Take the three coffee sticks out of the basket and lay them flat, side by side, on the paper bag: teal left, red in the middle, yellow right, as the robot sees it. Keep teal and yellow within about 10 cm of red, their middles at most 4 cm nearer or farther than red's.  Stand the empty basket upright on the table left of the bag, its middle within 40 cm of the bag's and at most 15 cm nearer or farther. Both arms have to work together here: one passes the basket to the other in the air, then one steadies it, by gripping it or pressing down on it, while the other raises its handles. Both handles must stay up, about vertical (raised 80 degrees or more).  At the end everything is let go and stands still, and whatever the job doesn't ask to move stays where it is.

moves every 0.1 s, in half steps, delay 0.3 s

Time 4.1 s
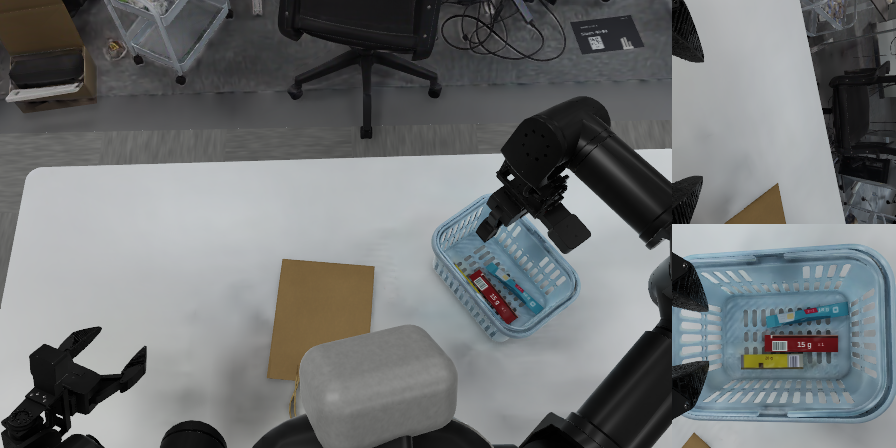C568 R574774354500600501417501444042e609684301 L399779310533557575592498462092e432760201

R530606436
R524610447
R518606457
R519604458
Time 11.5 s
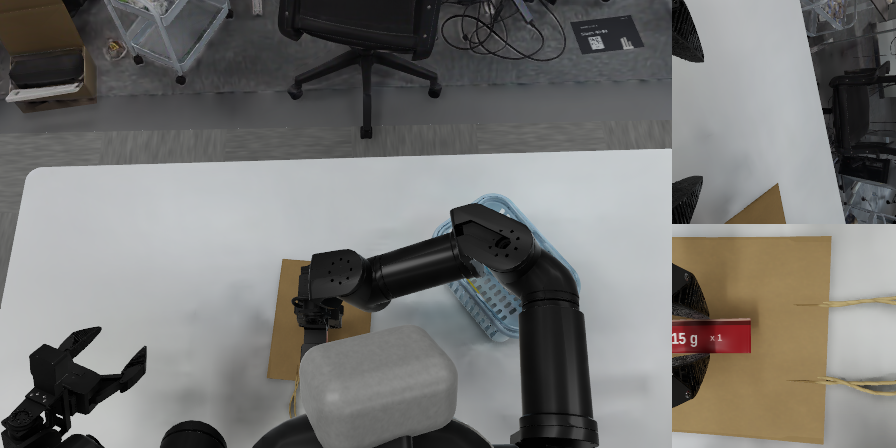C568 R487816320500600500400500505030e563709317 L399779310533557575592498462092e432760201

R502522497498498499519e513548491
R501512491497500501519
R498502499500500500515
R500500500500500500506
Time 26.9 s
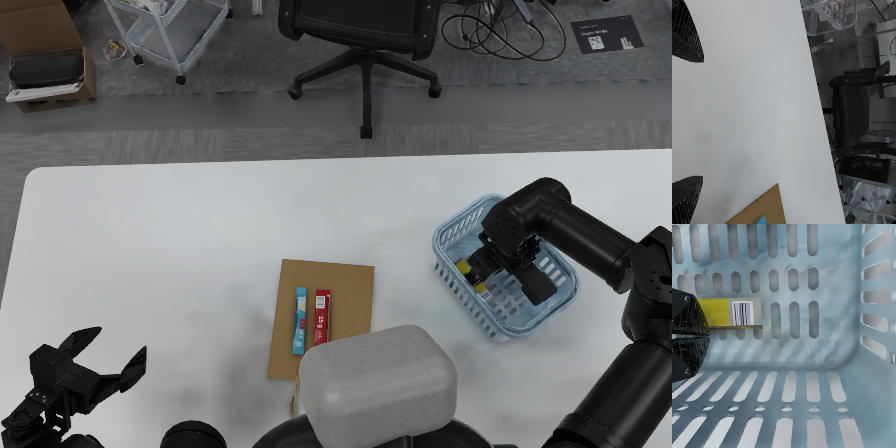C568 R569822342486598490419483445000e611712300 L399779310533557575592498462092e432760201

R523504512511500483531
R517504511510500485514
R507504504505500492505
hold
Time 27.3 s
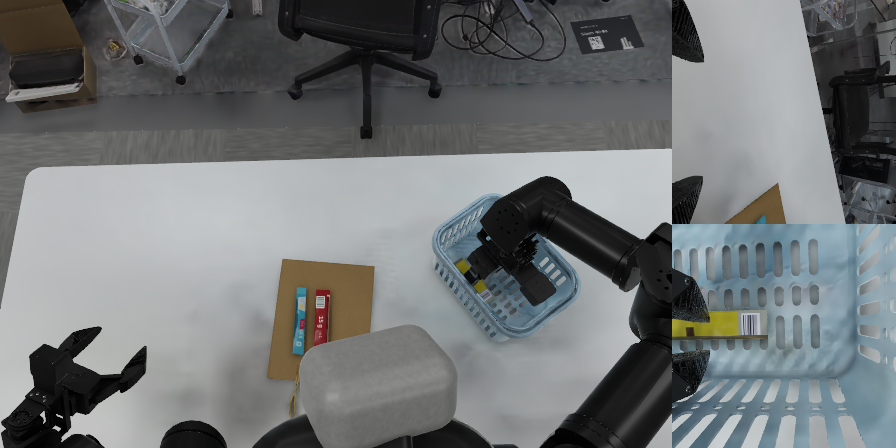C568 R572819344495600497417494444029e612709300 L399779310533557575592498462092e432760201

hold
hold
hold
hold
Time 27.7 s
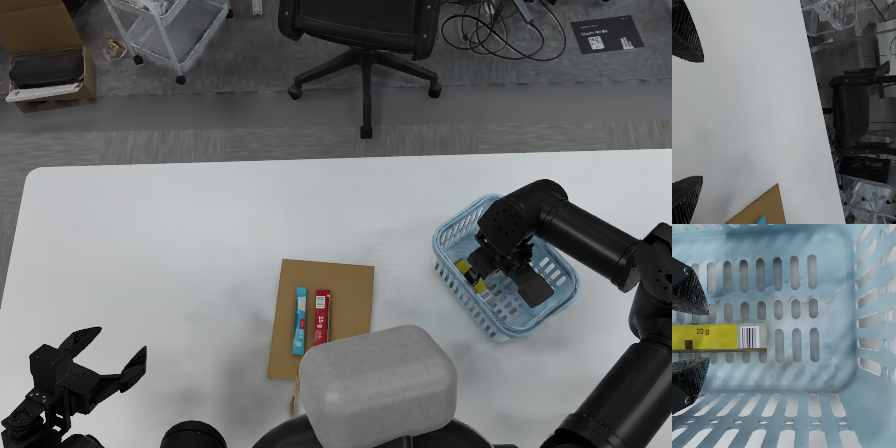C568 R573819345500600500417500444038e612709300 L399779310533557575592498462092e432760201

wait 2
R497514501
R496530502
R498524499497500501483
R501510498497500501483
R503502502500500500487
R503500502500500500494
R503500502501500498494
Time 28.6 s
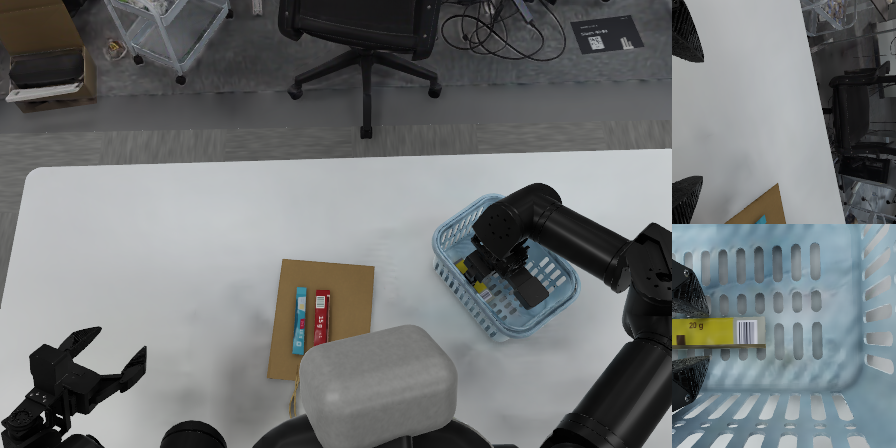C568 R572823345500600500417500444031e610711301 L399779310533557575592498462092e432760201

R503500502501500498494
R502500501500500500504
hold
hold
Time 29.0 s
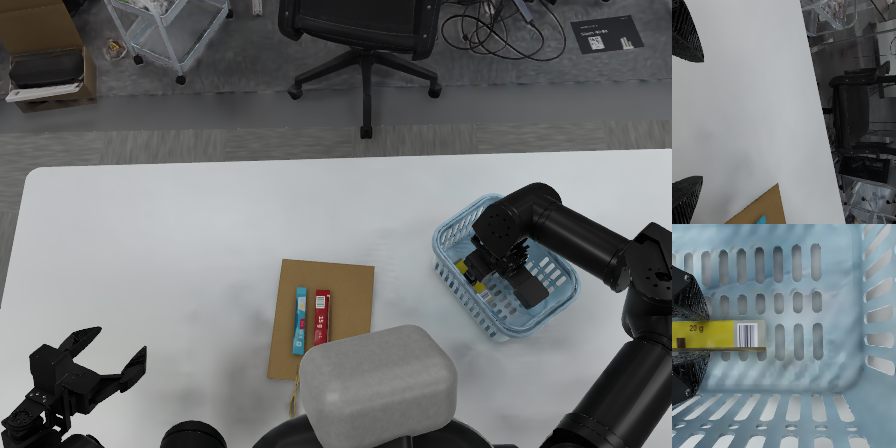C568 R572823345500600500417500444027e610711301 L399779310533557575592498462092e432760201

hold
R506472501
R511442505
R511400509
R506374509
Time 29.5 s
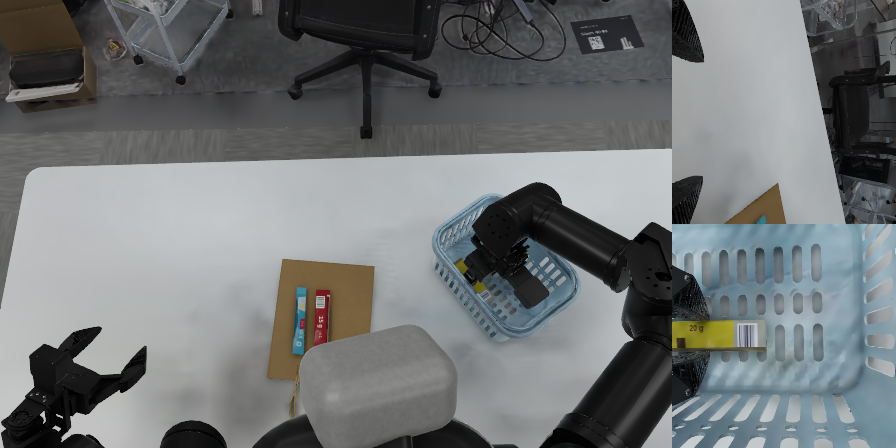C568 R573823345500600499418500443027e611710301 L399779310533557575592498462092e432760201

R506360509
R506356509e514410485
R489362503504504500500e505402489
R477368495504510498500
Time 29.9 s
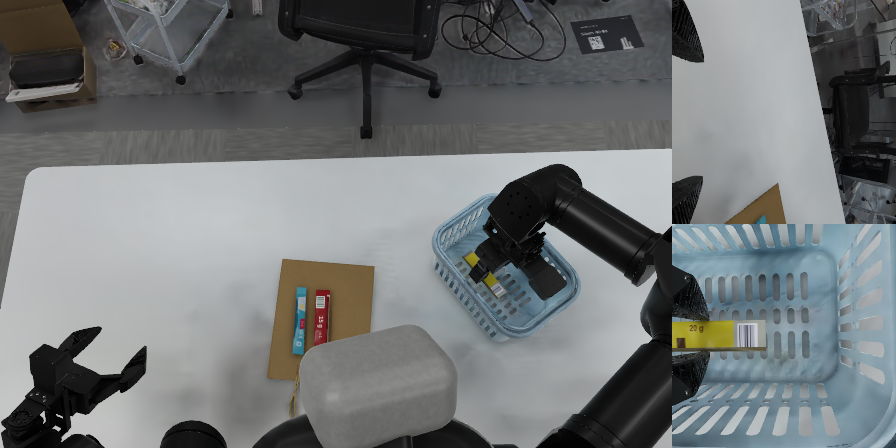C568 R575803344500600498417499444027e614701299 L399779310533557575592498462092e432760201

R427426480501524498500
R380478472503534499500
R369510453498534496500
R370514451498534496500
